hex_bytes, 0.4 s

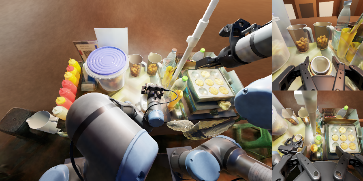R 325 352 336, -2 89 45, 100 -2 9, 88. L 128 629 418, 5 39 92, 100 4 -7, 70. Camera 752, 3 86 51, 100 -3 0

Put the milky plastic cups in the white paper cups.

8008008008008008000008E07FD7517F37FD7E0000
